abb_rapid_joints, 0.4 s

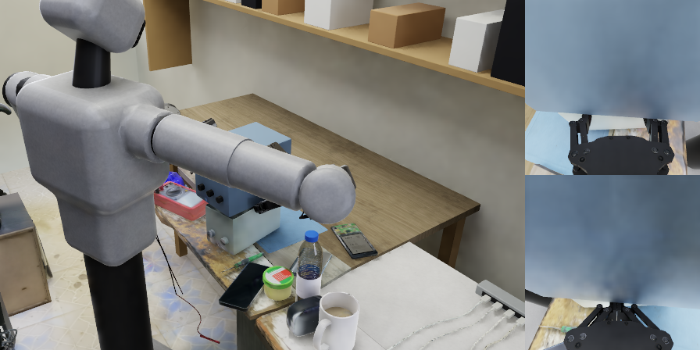R joints 40 86 -69 -110 49 -2 48, 304 -190 119, 13 81 -57, 98 -18 -3, 0. L joints -35 37 53 -99 -23 17 -56, 339 -64 122, -10 -87 -49, -98 16 -8, 72. Camera -657 -843 831, 74 49 -47, 56 -83 1
T_ROB_R: MoveAbsJ [40.0,86.2,-68.7,-110.3,49.0,-2.2,47.7], vmax, fine, tool0;
T_ROB_R: g_MoveTo 0.0;
T_ROB_L: MoveAbsJ [-35.2,36.9,53.3,-99.1,-23.4,16.6,-55.9], vmax, fine, tool0;
T_ROB_L: g_MoveTo 72.4;

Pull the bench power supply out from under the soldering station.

T_ROB_R: MoveAbsJ [40.5,86.1,-68.2,-111.1,49.6,-2.8,47.4], vmax, fine, tool0;
T_ROB_L: MoveAbsJ [-35.3,36.5,52.6,-99.6,-24.1,15.9,-56.0], vmax, fine, tool0;
